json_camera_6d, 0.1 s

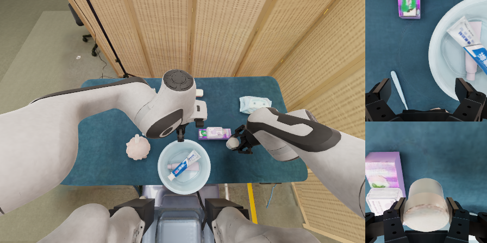R 255 107 701, -43 35 83, 1 92 -39, 49. L -8 30 619, 0 38 92, 1 92 -38, 80. Camera 803, 0 -39 -92
{"right": {"position": [0.255, 0.107, 0.701], "rotation": [0.903, 0.159, 0.400, 0.008, 0.923, -0.385], "gripper": 0.049}, "left": {"position": [-0.008, 0.030, 0.619], "rotation": [1.000, -0.012, 0.003, 0.013, 0.924, -0.382], "gripper": 0.080}}

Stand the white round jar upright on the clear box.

{"right": {"position": [0.213, 0.058, 0.704], "rotation": [0.906, 0.158, 0.393, 0.010, 0.920, -0.392], "gripper": 0.009}, "left": {"position": [-0.008, 0.030, 0.619], "rotation": [1.000, -0.012, 0.002, 0.012, 0.924, -0.383], "gripper": 0.080}}
